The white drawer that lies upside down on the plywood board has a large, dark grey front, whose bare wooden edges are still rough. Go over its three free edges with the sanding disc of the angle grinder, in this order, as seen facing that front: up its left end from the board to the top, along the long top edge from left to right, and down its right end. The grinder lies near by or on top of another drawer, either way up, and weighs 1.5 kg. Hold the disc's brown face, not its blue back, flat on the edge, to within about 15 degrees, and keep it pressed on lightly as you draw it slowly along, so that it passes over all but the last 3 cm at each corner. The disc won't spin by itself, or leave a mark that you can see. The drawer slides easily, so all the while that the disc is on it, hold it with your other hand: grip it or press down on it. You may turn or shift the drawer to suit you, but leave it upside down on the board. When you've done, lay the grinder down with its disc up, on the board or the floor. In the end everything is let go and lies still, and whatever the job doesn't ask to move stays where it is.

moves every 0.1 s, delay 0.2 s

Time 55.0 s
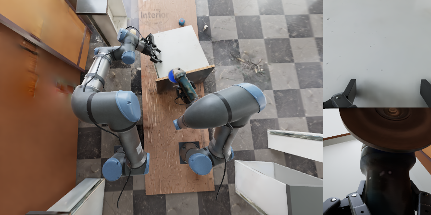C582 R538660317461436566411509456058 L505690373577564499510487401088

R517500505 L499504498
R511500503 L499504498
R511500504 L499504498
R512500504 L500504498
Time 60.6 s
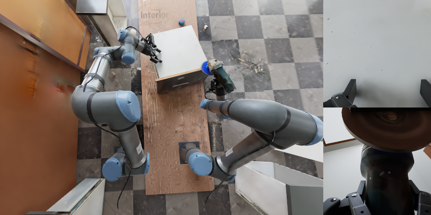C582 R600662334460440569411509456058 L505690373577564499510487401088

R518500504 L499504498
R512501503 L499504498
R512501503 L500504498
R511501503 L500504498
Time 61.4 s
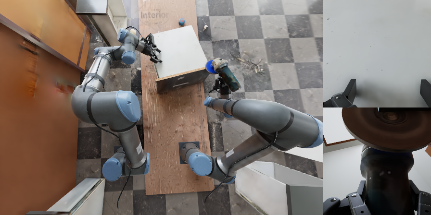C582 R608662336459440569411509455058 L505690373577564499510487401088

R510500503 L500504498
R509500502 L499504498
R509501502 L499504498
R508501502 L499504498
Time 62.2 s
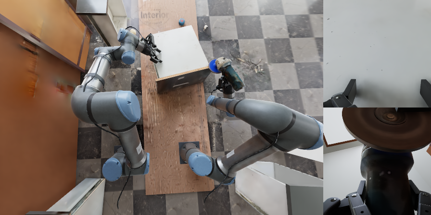C582 R614662337459440569411509455058 L505690373577564499510487401088

R506501501 L499504498
R505501501 L500504498
R505501501 L500504498
R504501501 L499504498
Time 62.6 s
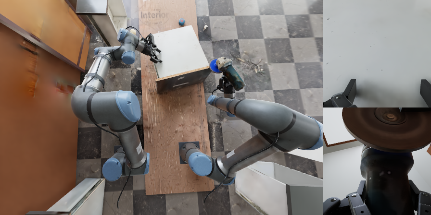C582 R615662338459440569411509455058 L505690373577564499510487401088

R505500501 L499504498
R505500501 L499504498
R505501501 L500504498
R504501501500501499490 L500504498
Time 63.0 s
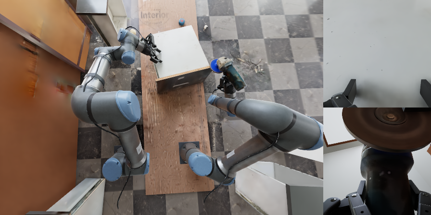C582 R617662338459440569411509455058 L505690373577564499510487401088

R504501501 L499504498
R504501501 L499504498
R505500501 L499504498
R505500501 L500504498
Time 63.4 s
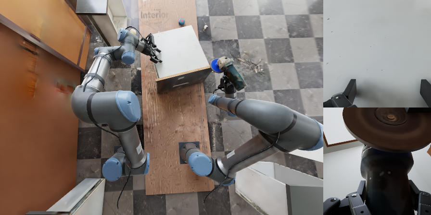C582 R617662338459441569411510456058 L505690373577564499510487401088

R504500501 L500504498
R503500501 L499504498
R502500501 L499504498
R502500500 L499504498
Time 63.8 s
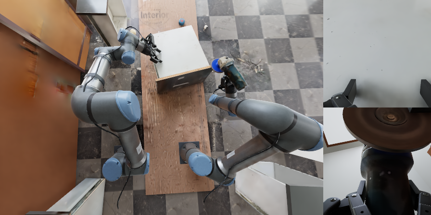C582 R618662338459441570411510456058 L505690373577564499510487401088

L500504498
R500500500 L500504498
L499504498
L499504498
L499504498
L500504498
L500504498
L499504498
L499504498
L499504498
L500504498
L500504498
L499504498
R502495503496503506490 L499504498
R505491507492506512490 L499504498
R506492508489508517490 L500504498
R506497507489508517490 L500504498
R505500506489507517490 L499504498
R505498507489507516490 L499504498
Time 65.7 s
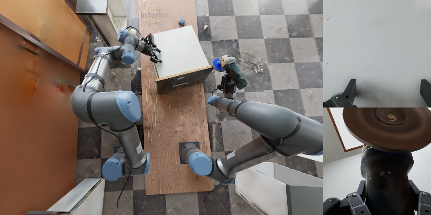C582 R620660341474443578408491463058 L505690373577564499510487401088

R506497507489507516490 L499504498
R506497506489508516490 L500504498
R506497506489508517490 L500504498
R505497506489508517490 L499504498
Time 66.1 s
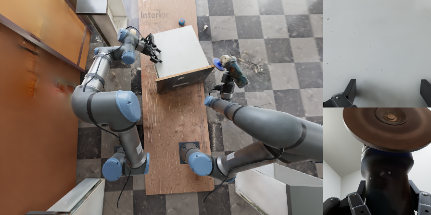C582 R622661343493452588409467475058 L505690373577564499510487401088

R505498505489508517490 L499504498
R505498504490507516490 L499504498
R502498503494504510490 L500504498
R502498503494504510490 L500504498
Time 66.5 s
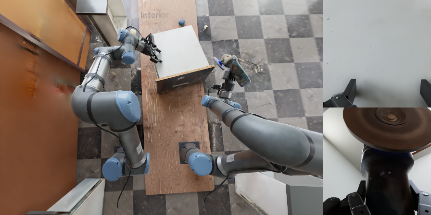C582 R625661345512466593417445491058 L505690373577564499510487401088

R503499504492506512490 L499504498
R503498504493505511490 L499504498
R502498503494505510490 L499504498
R502499503494504510490 L500504498
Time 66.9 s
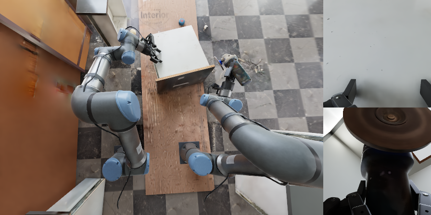C582 R626661346523479595426433503058 L505690373577564499510487401088

R502498503494505511490 L500504498
R502498503494504510490 L499504498
R501499503494505510490 L499504498
R502498503494505511490 L499504498
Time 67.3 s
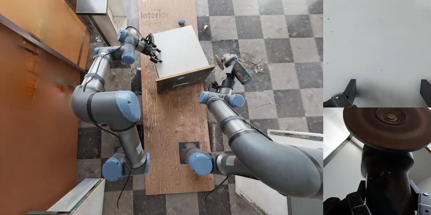C582 R627662347531490595435425513058 L505690373577564499510487401088

R501498502496503507490 L500504498
R501498502496503507490 L500504498
R500499502495503508490 L499504498
R501499503494505511490 L499504498
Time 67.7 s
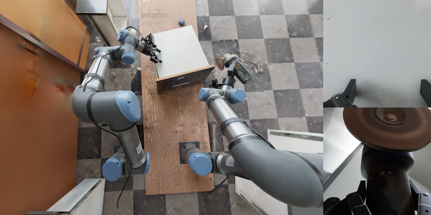C582 R628663347537501593445420523058 L505690373577564499510487401088

R501499501496503508490 L499504498
R501499502496503508490 L500504498
R501500501494504509490 L500504498
R501499502493505511490 L499504498
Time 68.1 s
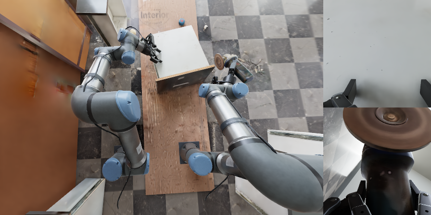C582 R628664347540512591456416531058 L505690373577564499510487401088

R500499501493505511490 L499504498
R500500501493505512490 L499504498
R500500501493505511490 L500504498
R500501501496503507490 L500504498
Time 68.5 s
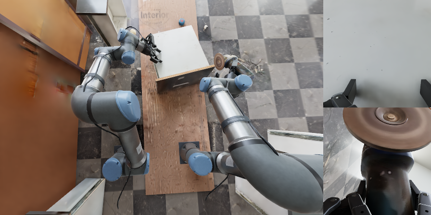C582 R628665347543526586469414541058 L505690373577564499510487401088

L499504498
L499504498
L499504498
L500504498
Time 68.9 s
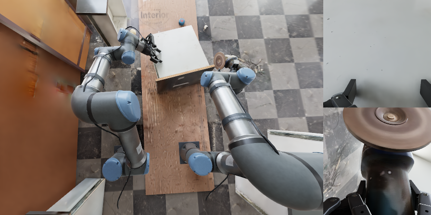C582 R629665347544533583477414546058 L505690373577564499510487401088

L500504498
L499504498
L499504498
R499499500 L499504498
R498499500 L500504498
R497499500 L500504498
R497499499 L499504498
R497499499 L499504498
R498499498 L499504498
R498499498 L500504498
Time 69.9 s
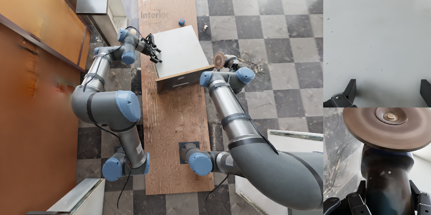C582 R628665348544533583477414546058 L505690373577564499510487401088

R498499498 L500504498
R497499499 L499504498
R497499499 L499504498
R497499498 L499504498
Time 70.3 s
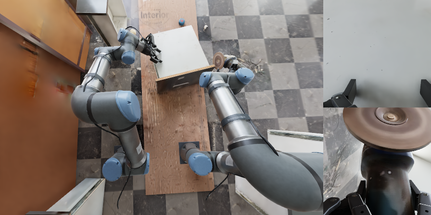C582 R627665347544533583477414546058 L505690373577564499510487401088

R497499498 L500504498
R497499498500501499490 L500504498
R497499498 L499504498
R497499498 L499504498
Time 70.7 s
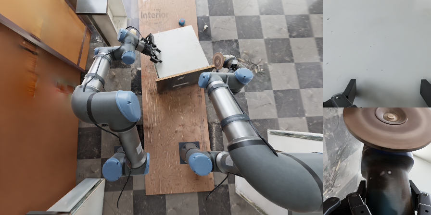C582 R626665347544533583477414546058 L505690373577564499510487401088

R498499499 L499504498
R497499499 L500504498
R498499499 L500504498
R497499498 L499504498
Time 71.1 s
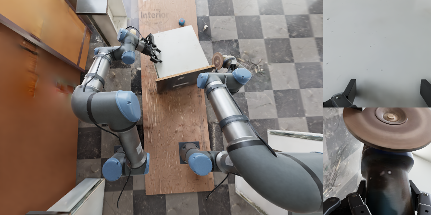C582 R625665347545533583477414546058 L505690373577564499510487401088

R500500500 L499504498
L499504498
L500504498
L500504498
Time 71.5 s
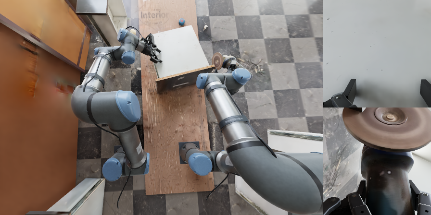C582 R624665346545533583477414546058 L505690373577564499510487401088

L499504498
R501503499 L499504498
R501507498500500501490 L499504498
R500512497 L500504498
R500514497 L500504498
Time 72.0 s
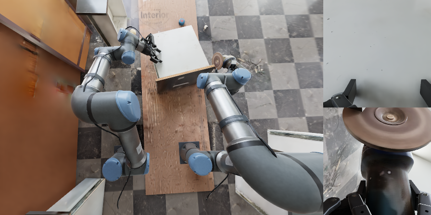C582 R625665347545533583477414546058 L505690373577564499510487401088

R500514497 L499504498
R500514497499500501490 L499504498
R500514497 L499504498
R500514497 L500504498
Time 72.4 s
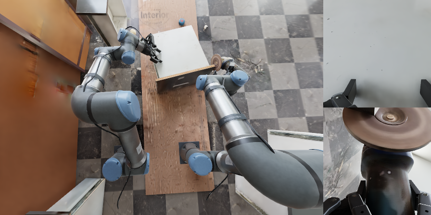C582 R625669346545533583478414546058 L505690373577564499510487401088

R500515497 L500504498
R501514497500499500490 L499504498
R501514497 L499504498
R501514497 L499504498
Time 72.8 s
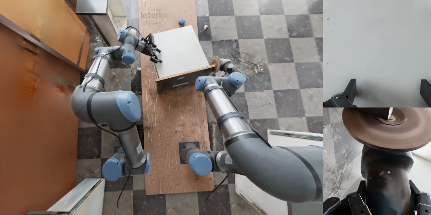C582 R625674345544534583478414547058 L505690373577564499510487401088

R500514498499499501490 L500504498
R500514497 L500504498
R500514497 L499504498
R500514497 L499504498
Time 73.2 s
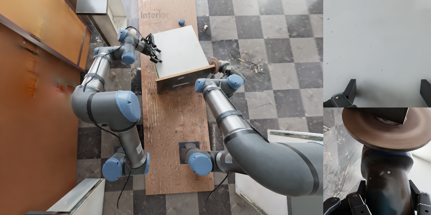C582 R625679345543534584478414546058 L505690373577564499510487401088

R500514498 L499504498
R500514497 L500504498
R500514497 L500504498
R500514497 L499504498
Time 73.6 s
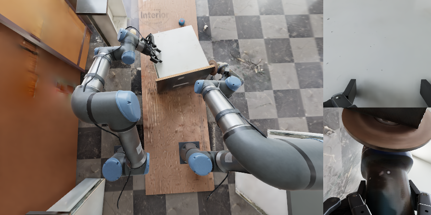C582 R625683344543535584478414546058 L505690373577564499510487401088

R500514497499499501490 L499504498
R501515497 L499504498
R501514497 L500504498
R500514497 L500504498
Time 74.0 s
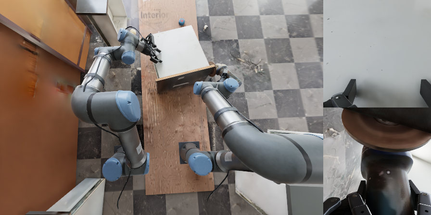C582 R625688343542535584479414547058 L505690373577564499510487401088

R500514497 L499504498
R500514497 L499504498
R500514497 L499504498
R500514497500499501490 L500504498
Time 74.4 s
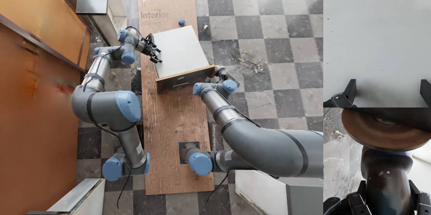C582 R626692343542535584479414547058 L505690373577564499510487401088

R500515497 L500504498
R500515497 L499504498
R500514497 L499504498
R500514497 L499504498
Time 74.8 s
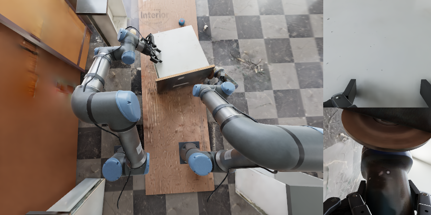C582 R626697342541535584479414546057 L505690373577564499510487401088

R500514497499499500490 L500504498
R500514496 L500504498
R500514496 L500504498
R500514497 L499504498
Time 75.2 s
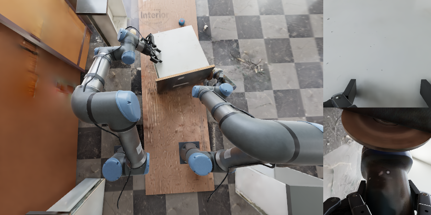C582 R626702342540536584479414546057 L505690373577564499510487401088

R500515497499499501490 L499504498
R500515497 L500504498
R500514496 L500504498
R500514497 L500504498
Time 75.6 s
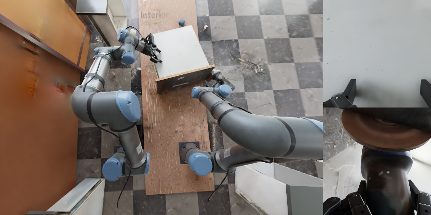C582 R626706341540536584479414547057 L505690373577564499510487401088

R499511497 L500504498
R499510497499499501490 L499504498
R499508497 L499504498
R499509498 L500504498
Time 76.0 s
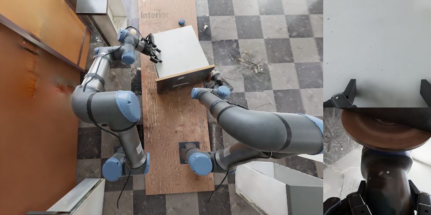C582 R626710340539536584479414547057 L505690373577564499510487401088

R499508498499499501490 L500504498
R499508498 L500504498
R499507498 L500504498
R499508498500498500490 L500504498
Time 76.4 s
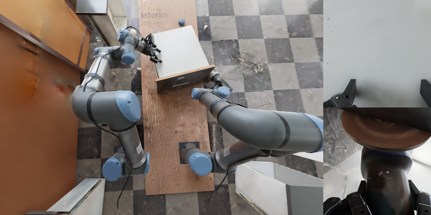C582 R626712340538537585479414547057 L505690373577564499510487401088

R501501500 L500504498
R504496501 L500504498
R510481504 L500504498
R516469506 L500504498
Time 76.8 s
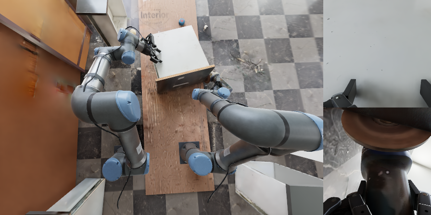C582 R627714340536537585479414547057 L505690373577564499510487401088

R519454506 L500504498
R519449503 L500504498
R515443503 L500504498
R510444502 L500504498
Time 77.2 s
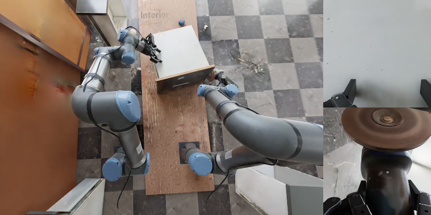C582 R632702342536538585479414547057 L505690373577564499510487401088

R504464502 L500504498
R502484501 L500504498
L500504498
L500504498
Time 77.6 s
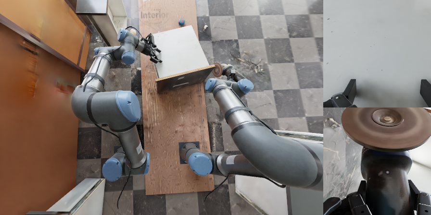C582 R636686342536537585479414547057 L505690373577564499510487401088

L500504498
L500504498
L500504498
L500504498
R500501500500501501490 L500504498
R501505500500501504490 L500504498
R503510501501502509490 L500504498
R504515501502503514490 L499504498
R506519501503505518490 L500504498
R507524501504505522490 L500504498
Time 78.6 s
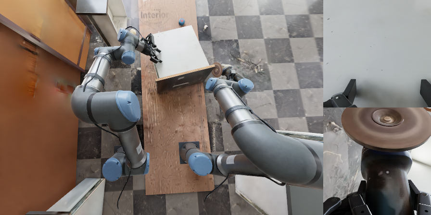C582 R636688343535539585486413546057 L505690373577564499510487401088

R509527500504506526490 L500504498
R510530499504508529490 L500504498
R510532498503509531490 L500504498
R510535497503510532490 L500504498
